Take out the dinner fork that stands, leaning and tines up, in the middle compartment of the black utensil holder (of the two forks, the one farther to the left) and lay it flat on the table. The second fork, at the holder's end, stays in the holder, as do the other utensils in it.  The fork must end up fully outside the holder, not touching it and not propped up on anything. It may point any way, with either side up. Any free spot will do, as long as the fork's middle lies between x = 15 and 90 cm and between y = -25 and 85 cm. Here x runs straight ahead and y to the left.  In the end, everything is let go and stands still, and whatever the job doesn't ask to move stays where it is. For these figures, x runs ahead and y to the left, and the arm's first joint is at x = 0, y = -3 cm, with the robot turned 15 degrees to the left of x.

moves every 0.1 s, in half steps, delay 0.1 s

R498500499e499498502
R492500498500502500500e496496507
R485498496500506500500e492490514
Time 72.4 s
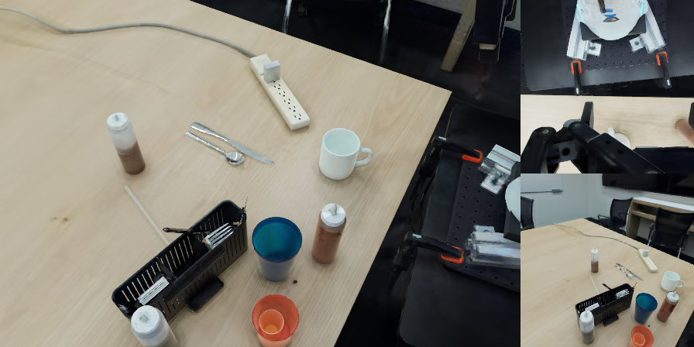C554 R582594370531595492451508413088e672518335

R475498493500512500500e485484525
R461496490498518499500e478476538
R450492487498522499500e466470549
R436490483496528499500e455464559
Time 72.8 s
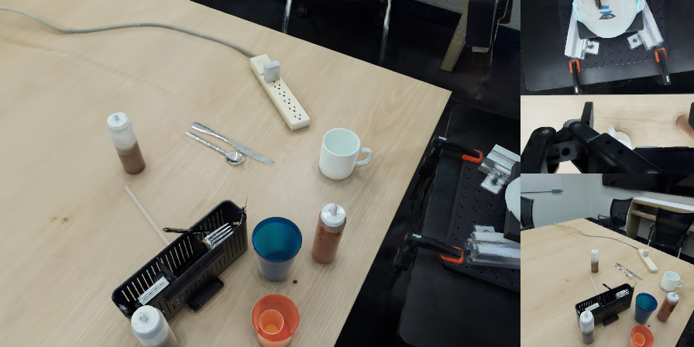C554 R579595370530595491447509416088e671516338

R427488480496532499500e443460566
R417490478495538497500e431456571
R409494478496542493500e418456573
R403498476496546491500e406456572
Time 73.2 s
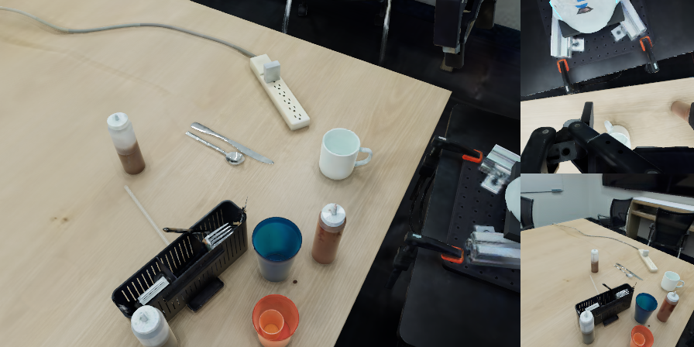C554 R570595367528595486434508425088e665512346

R397504475499548487500e394458571
R391512473502552486500e383462566
R385518472505556483500e372466559
R382526471507560481500e365472549
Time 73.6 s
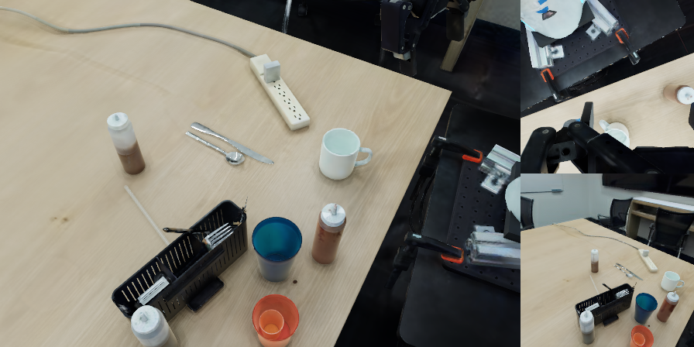C554 R554598363528594480417513446088e650506355

R380534470510562480500e357480539
R378542470514564479500e350486526
R376550469516566477500e347496515
R376558467521568477500e344504502
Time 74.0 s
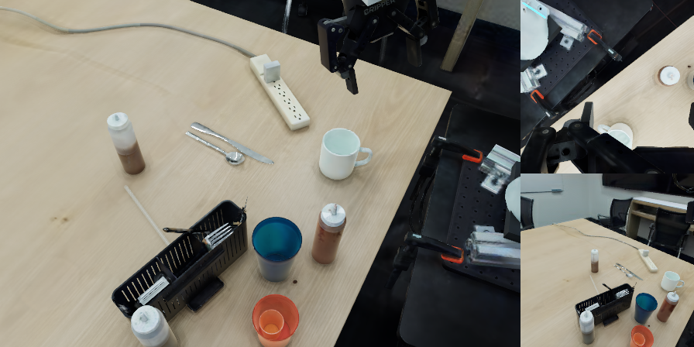C554 R541604359529593478407522470088e635504359

R376564467527568478500e346512488
R378570468530568479500e348520474
R380574468534568482500e353528463
R383578467535566485500e360536452
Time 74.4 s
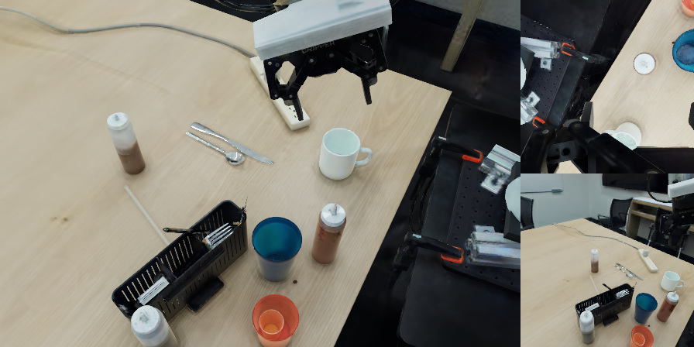C554 R525614354531593482406532506088e616506357

R385580465539566487500e367542440
R388578468541564492500e376548428
R390576469542562497500e389554419
R394572472544558499500e401558414
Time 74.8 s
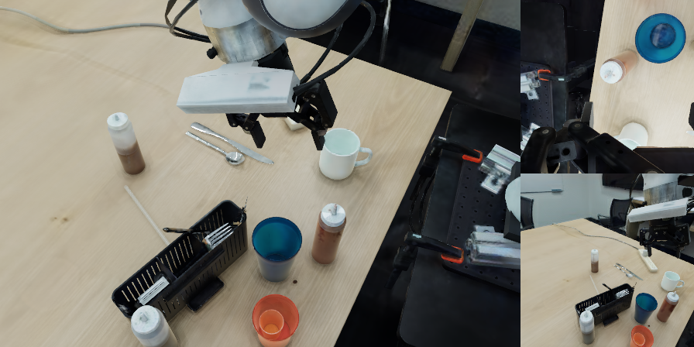C554 R510628348530595492415530544088e598512348

R399568473543556503500e410562412
R402562472544552507500e423564409
R406558471541548511500e433566410
R411550470540544515500e445566411
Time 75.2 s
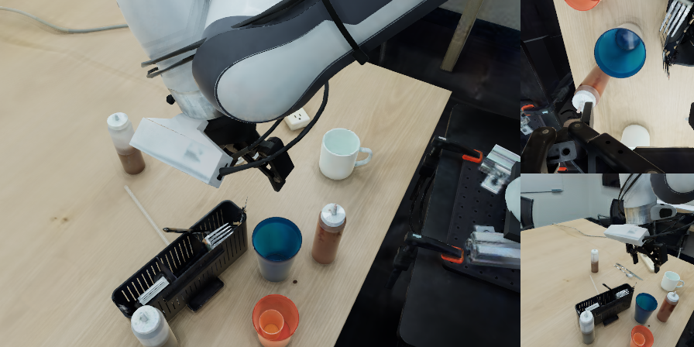C554 R499637344527596504427518566088e589518338

R417542470537540516500e454564415
R423536471533536517500e463562420
R429530471528532518500e470558428
R434524474526530517500e476554436
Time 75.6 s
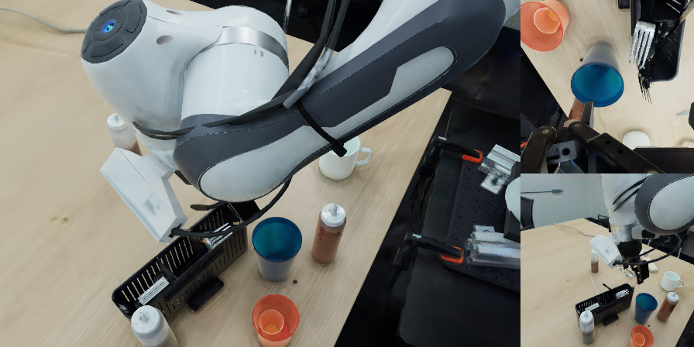C554 R490643339521596516438500579088e584526327

R442518476523526516500e479548445
R449512480519520515500e486542453
R459508485513516512500e489534464
R468502489508512508500e490526475
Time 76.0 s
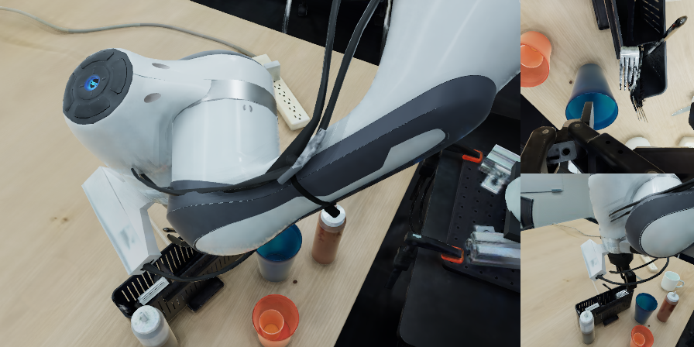C554 R484647336516595525447487584088e582531320

R477500494504510507500e492518483
R482496499501508504500
R486496498499506504500
R486494498
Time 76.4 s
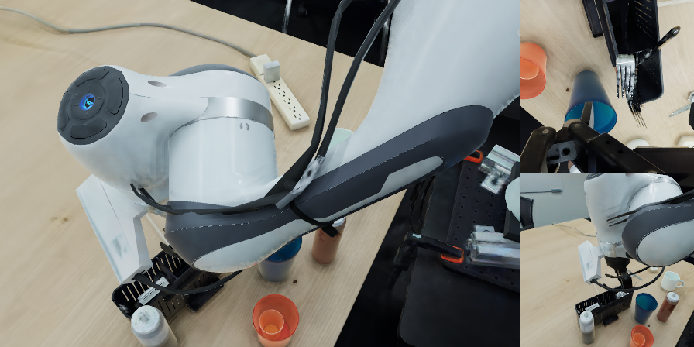C554 R483647336515595526449485584088e582533318

R486496496
R490496497
R494498498
hold
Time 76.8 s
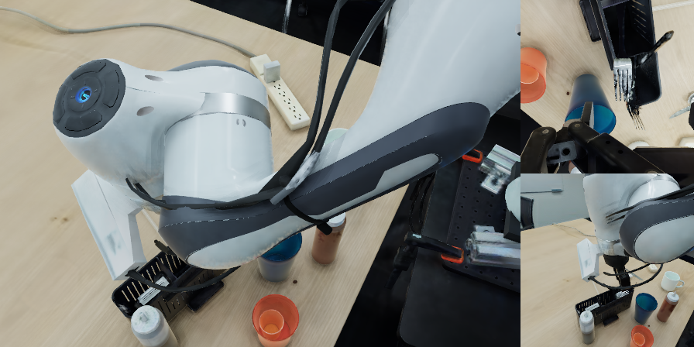C554 R481646335514596525450485585088e581533318

hold
hold
hold
hold
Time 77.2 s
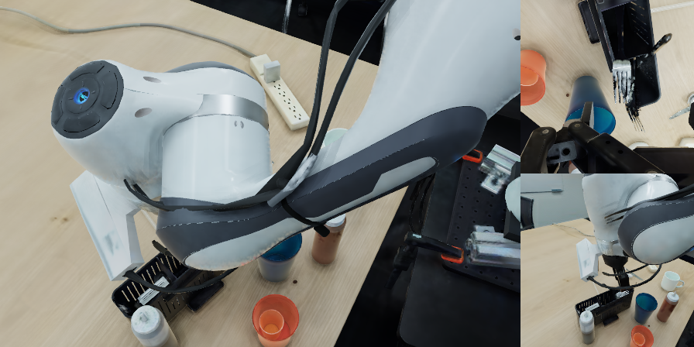C554 R481647335514596525450484585088e581533318

hold
R503528497501498498460
R503556495501498498460
R503554495501498498460
R501566498500496500471e486536474
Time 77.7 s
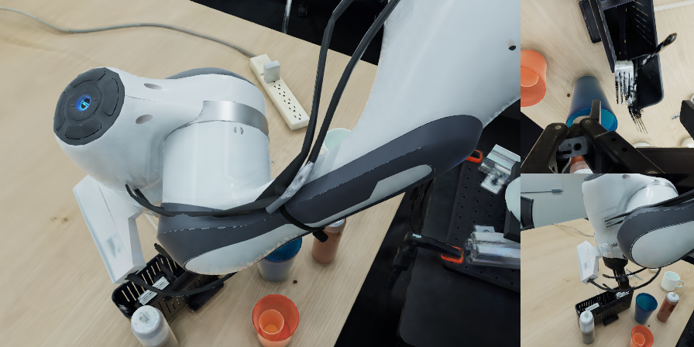C554 R482652335515595526451485586060e580536316

R498566499499494502480e486536474
R495562503499492502490
R496546507499492502500
R497538512499492502500
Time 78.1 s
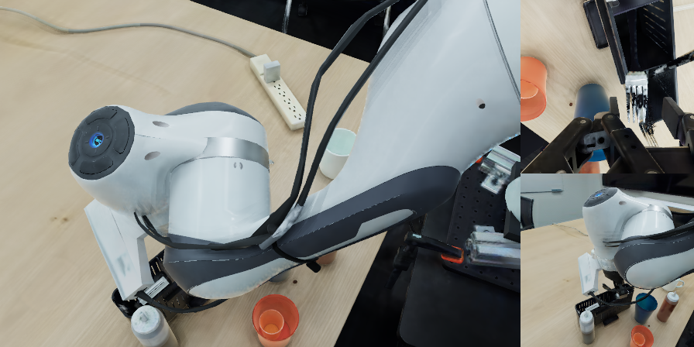C554 R483660335516595527451484586045e578540313

R497530512498494501500
R497528510497494503500e497516487
R497526510497494503500e500516485
R499526512498492501500
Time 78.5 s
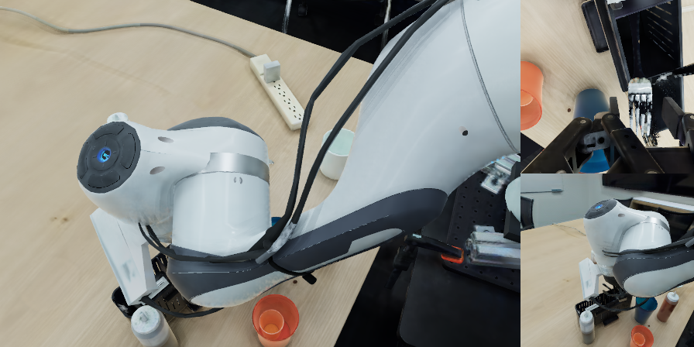C554 R483664335515595526451484586045e577543312

R501526513499492502500
R501524513498492501500
R501522513498494501500
R501516511498494501500
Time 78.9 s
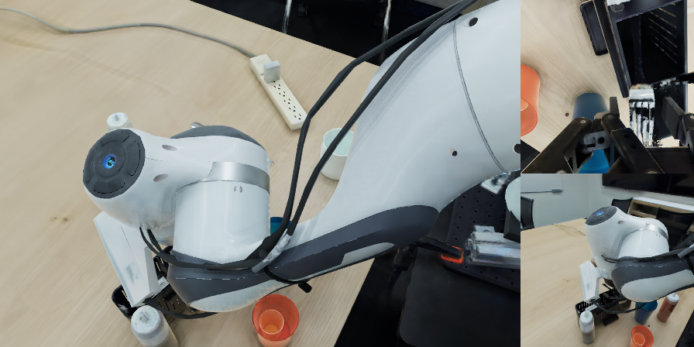C554 R483667336515595527450484585045e577545310

R501512511498494501500e503502495
R500508508498494501500e503500495
R500504508498494501500
R500504506498494501500
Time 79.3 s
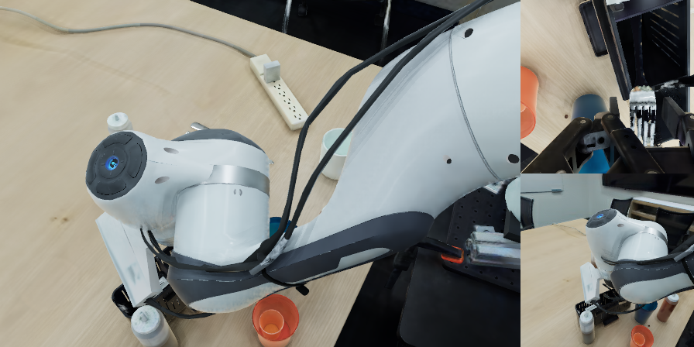C554 R483667336515595526451484585045e577546310

R500504506498494501500
R500502506
R503502505
R503502503
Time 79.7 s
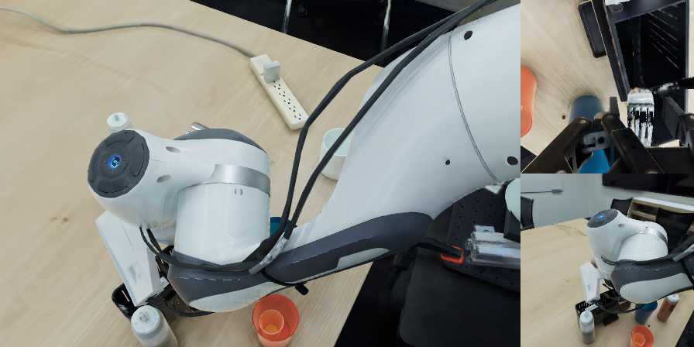C554 R483668337514595526448485584045e577546310

R504500501
R504498499
R503498497
R503496497
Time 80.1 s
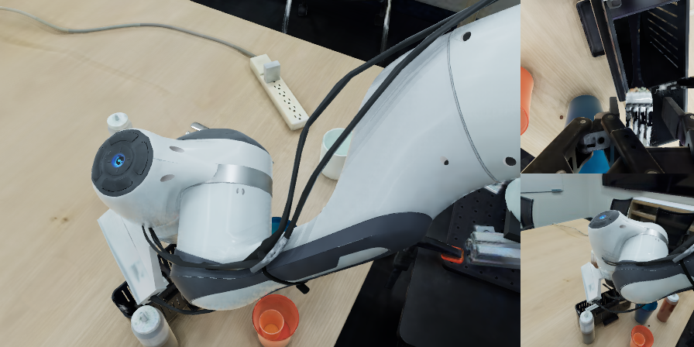C554 R483668337514595526448484584045e577546310

R501496496
R501496498
R502496499
hold
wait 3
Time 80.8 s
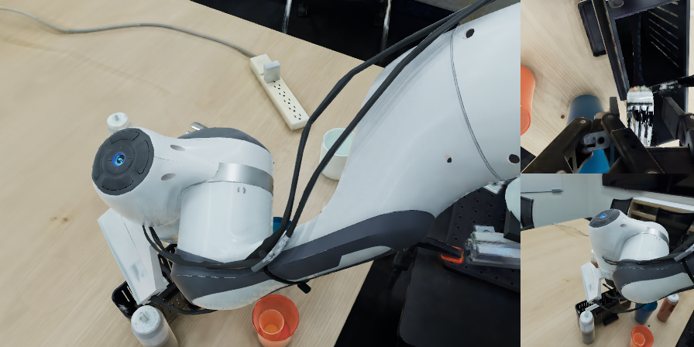C554 R483668337514596526448485584045e577545310

hold
hold
hold
R500502500500500500460
R500502500500500500460
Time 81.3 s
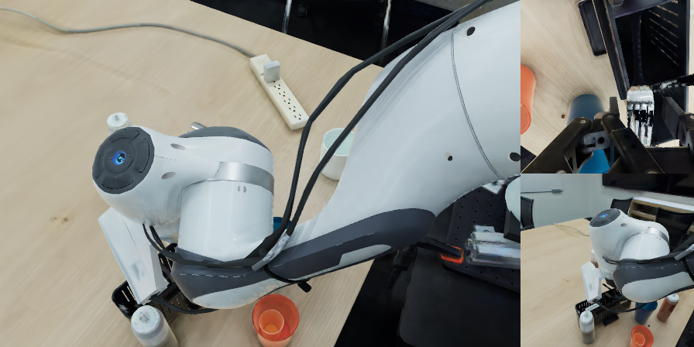C554 R483668337514596526448485584042e577545310

R500500500500500500460
R498500499500500500468
R498500499500500500475
R498500499500500500475
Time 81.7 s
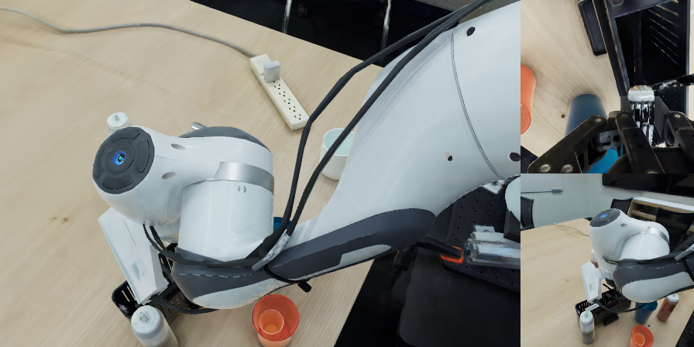C554 R483668337514596526448485584025e577545310

R513454507494500492476e510476511
R528410518486500484490e517448531
R540366527480494490490
R546340531476490498490
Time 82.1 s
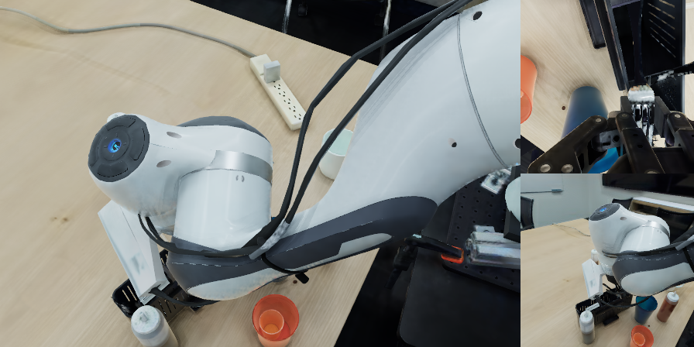C554 R485660339517596523448489584025e580540312

R556330529473486507490
R568332526472482511490
R541346523472480513490
R506360522471478517490
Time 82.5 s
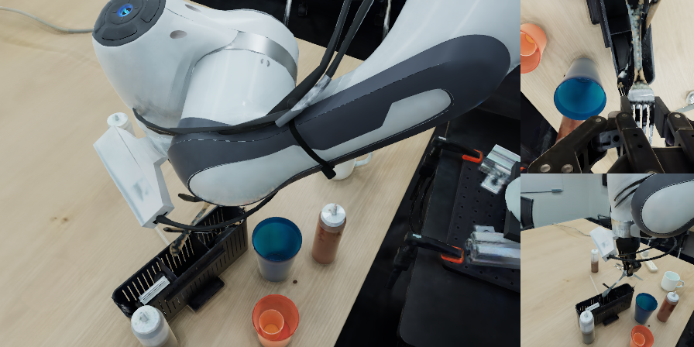C554 R489635345511599512442496582025e589525322

R464408519475480516490
R433452517479482515490
R411488514484484514490
R417504507491488510490
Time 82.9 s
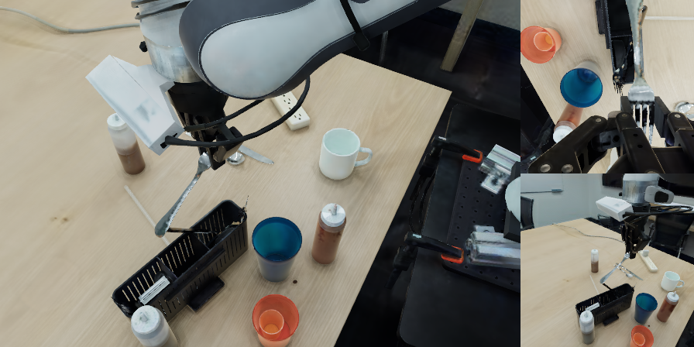C554 R482623347501600497435503576025e593518332

R405516506494488509490
R395522505493488511490
R383526504493488513490
R398524508495490509490
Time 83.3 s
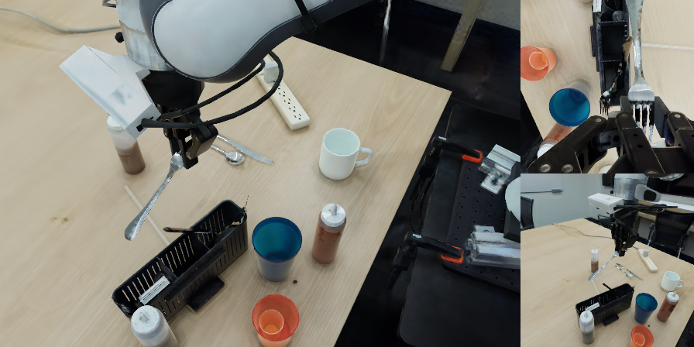C554 R471625347495599491431504572025e586522332

R396526510494488509490
R393526507492488508490
R383528504489486510490
R401526505492488506490
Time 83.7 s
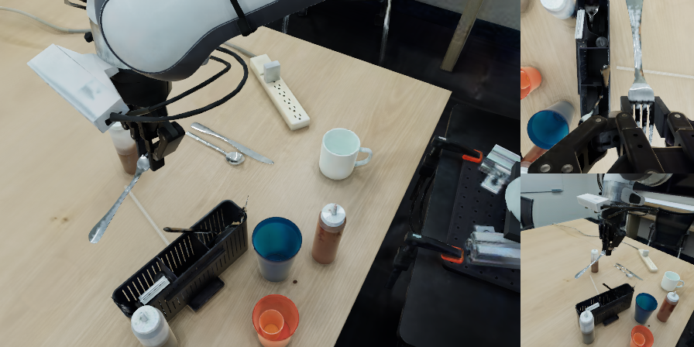C554 R458627348490598485427503569025e578528333

R406536504492488506490
R404546501490488506490
R399554498488486507490
R415550500490488506490
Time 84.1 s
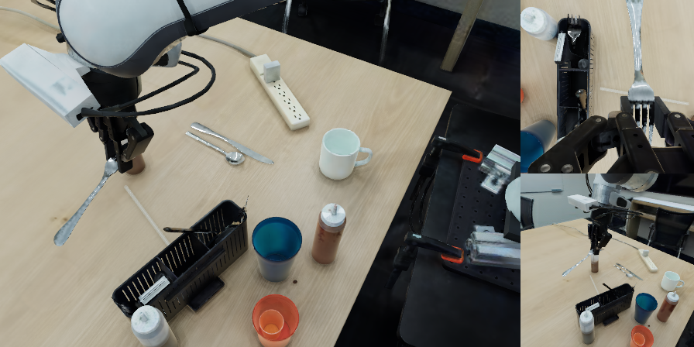C554 R447631348485597479424502565025e570536336

R425568503488486505490
R434582499488486505490
R436596498485484509490
R447582498488488507490
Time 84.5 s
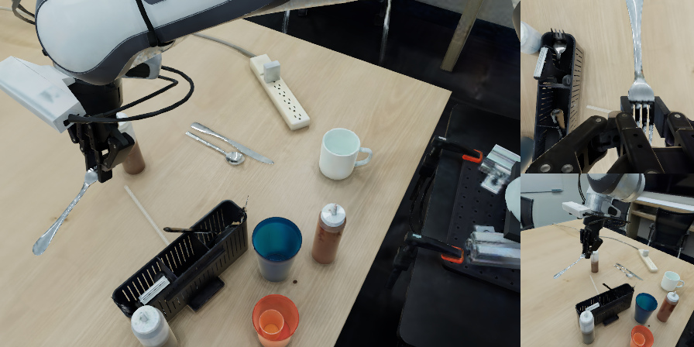C554 R440638348483595473421503561025e564543339

R456590501489488510490
R465594499489488510490
R470604496487486511490
R476592498489490510490
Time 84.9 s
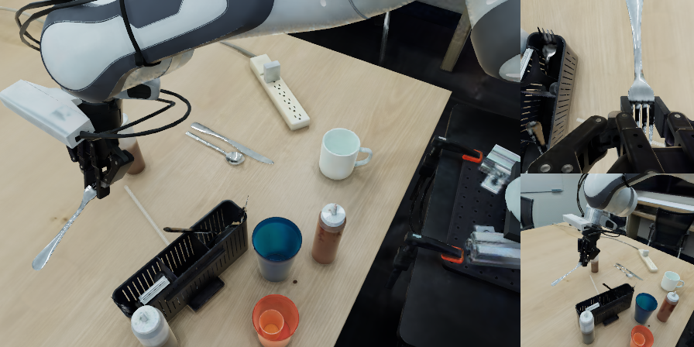C554 R437652348480592465417503556025e559550342

R477596500489490511490
R479598501487488511490
R480606499484488512490
R481592503487490511490
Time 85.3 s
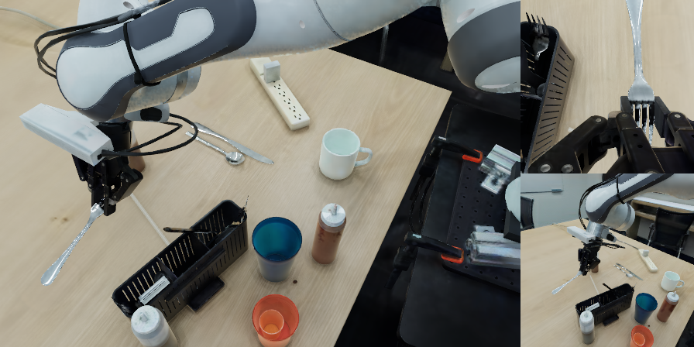C554 R437662347478589459415503552025e557555345

R481598503489490511490
R481600501487490511490
R480606499486488513490
R481596501489490511490
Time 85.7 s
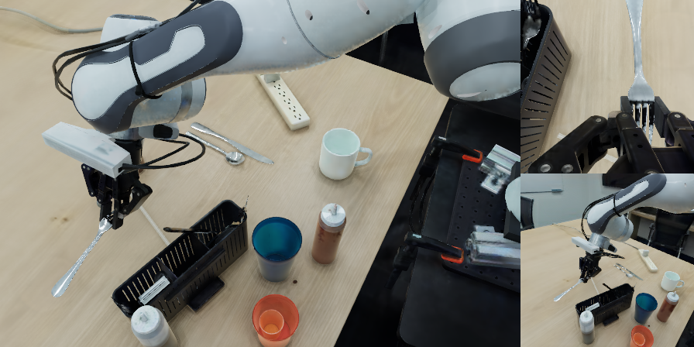C554 R437675347476584452412501547025e554563349

R481590503492494508490
R481580503495496505490
R480572499
R482566499
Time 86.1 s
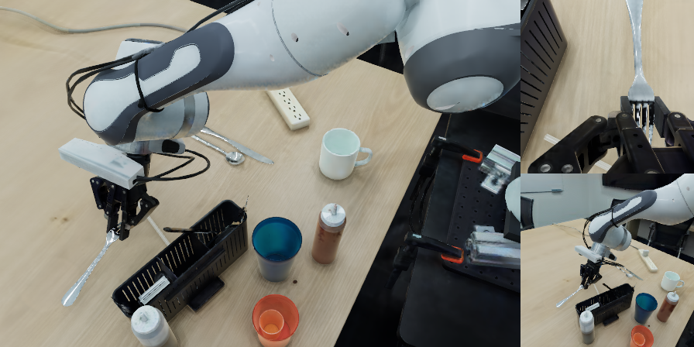C554 R437683348475583450411501545025e552569351

R484560500
R485554500
R485550500
R485546500
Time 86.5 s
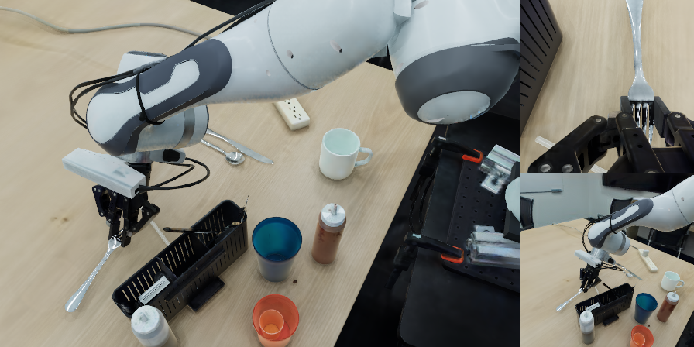C554 R436688347475583449411501545025e551574352

R487546503
R487546503
R489542503
R489538501
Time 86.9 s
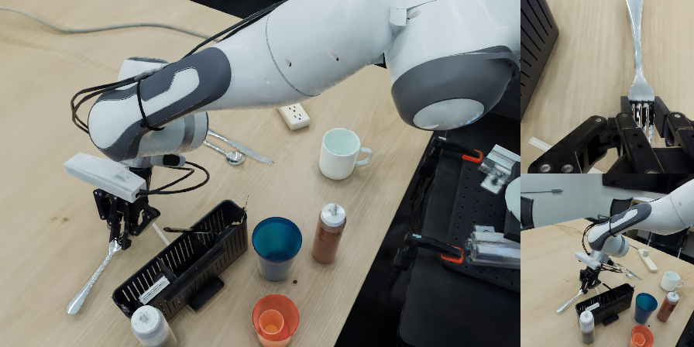C554 R436691348475583450411501545025e551576352

R489532501
R490528499
R492526500
R492526500
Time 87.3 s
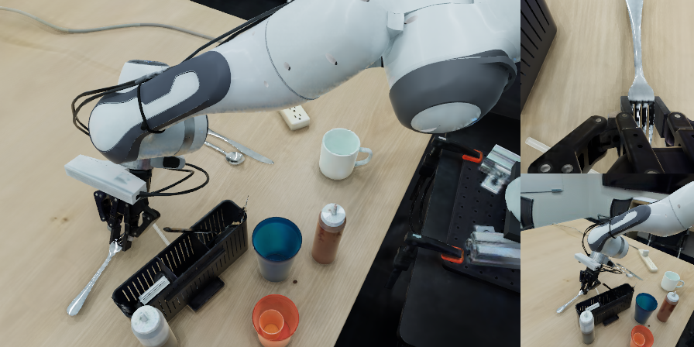C554 R436692347475583449411501545025e550578353

R493524502
R493516502
R494508500
R494498498
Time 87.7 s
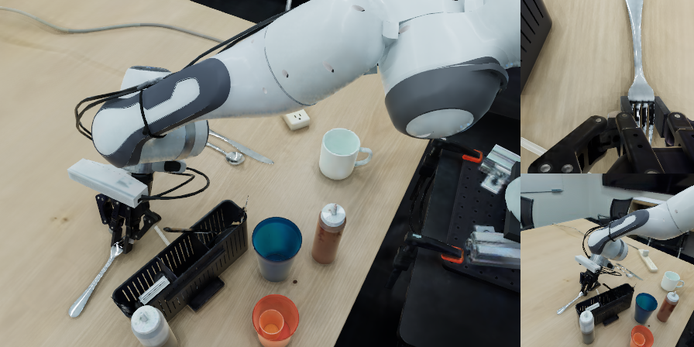C554 R435695348475582449411501545025e550581354

R497494497
R501496498
R504498499
R504500499
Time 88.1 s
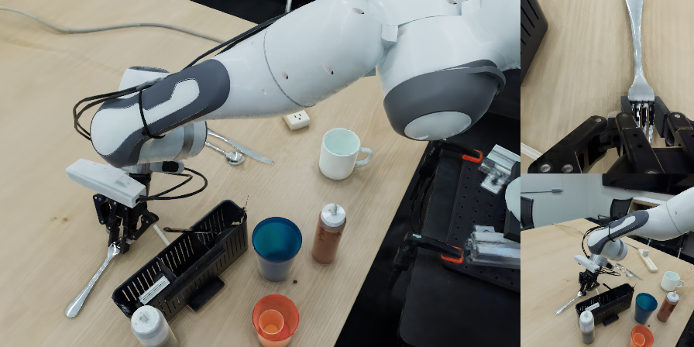C554 R434695348475582449411500545025e550582354

R504500499
R504500499
R504500499
R504500499
R504500499
R504500499
R504500499
R504500499
R504500499
R504500499
R504500499
R504498499
R504498499
R502496499
R502496501
R502496501
R502496501
R502496501500502500536
R502496501500502500536
R500496500500500500536
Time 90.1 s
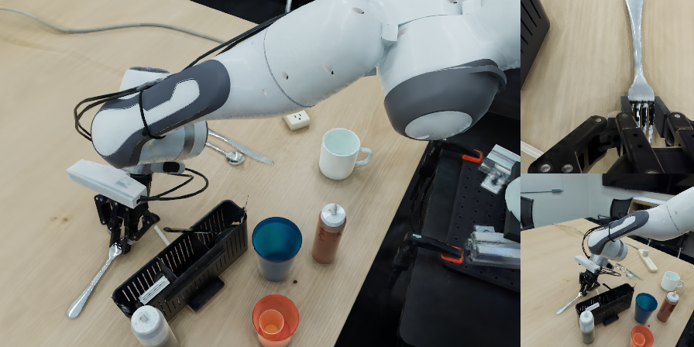C554 R435695348475582449411500545038e550581354

R500498500500500500527
R500460500500500500540
R500424500500500500536
R500388500500500500527
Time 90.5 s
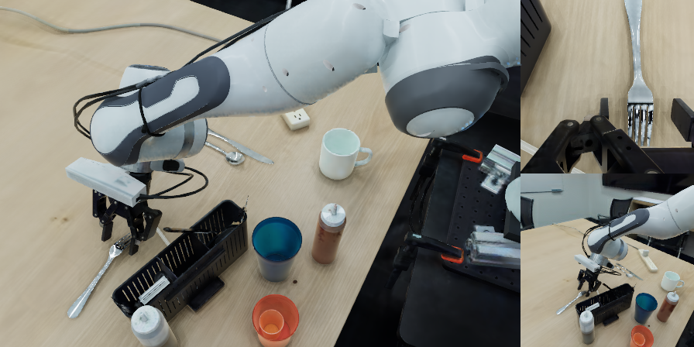C554 R434689347473581448411500545075e551576353

R504366501501500498517
R512400503503500497508
R517444505
R521486506503498495500
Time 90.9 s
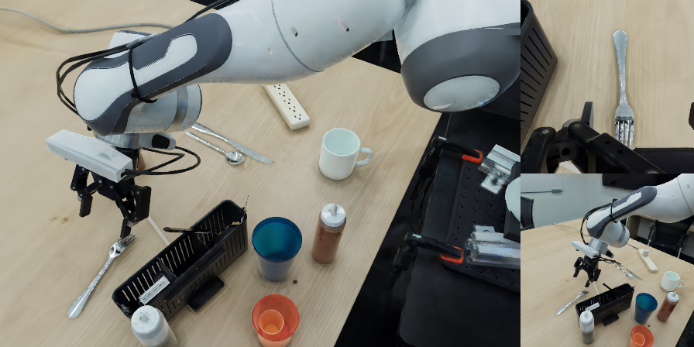C554 R432673347472581448411499546088e552568352

R519510507503498495500
R514516510503496495500
R508510508505496497500
R502504507
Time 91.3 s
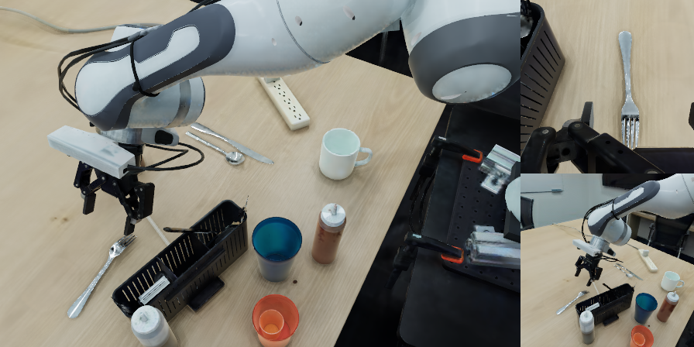C554 R435675347474582449411500546088e553565351

R499502504
hold
hold
hold
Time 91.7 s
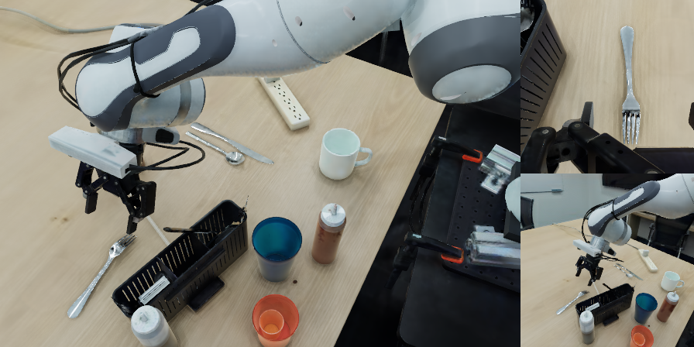C554 R435674348474582449411500545088e553565351

R496500499
R496500501
R496500501
R496500501
R496500499
R496500499
R496500499
hold
hold
R498504501
R498504501
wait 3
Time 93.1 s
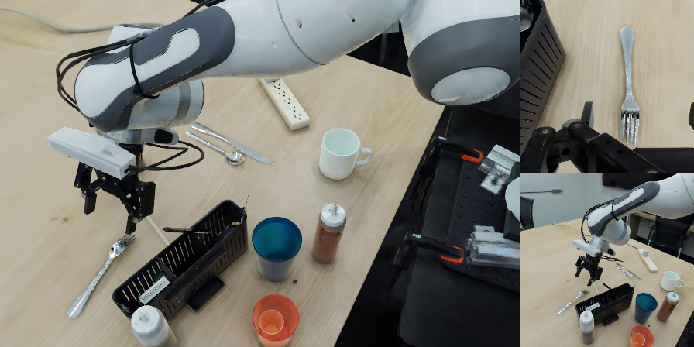C554 R435675347474582449411500545088e553565351

hold
hold
hold
hold
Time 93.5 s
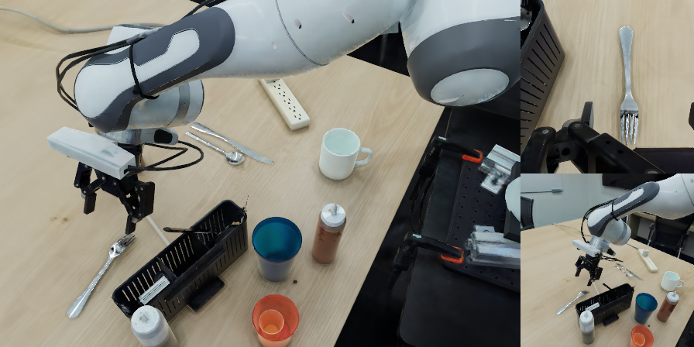C554 R434675348474582449411500545088e553565351

hold
hold
hold
hold
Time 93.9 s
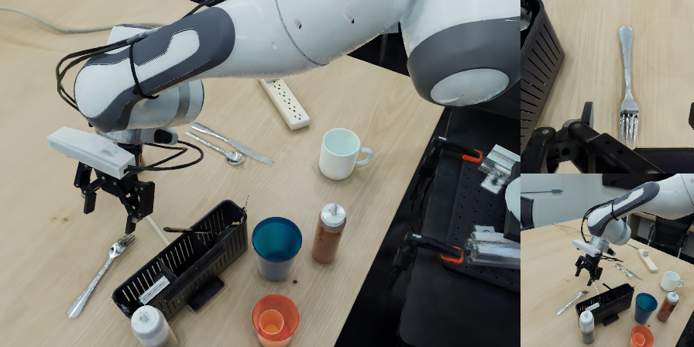C554 R434675348474582449411500545088e553565351

hold
hold
hold
hold
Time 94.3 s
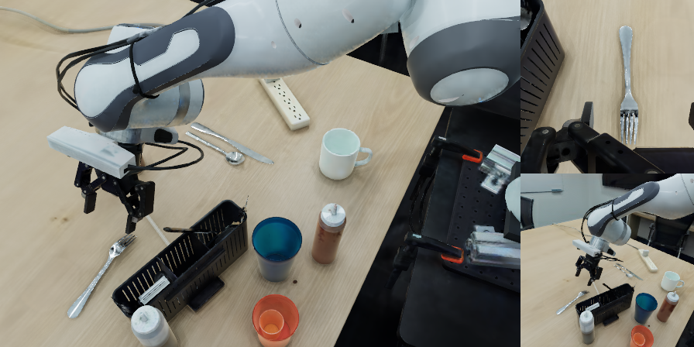C554 R434675348474582449411500545088e553565351

done
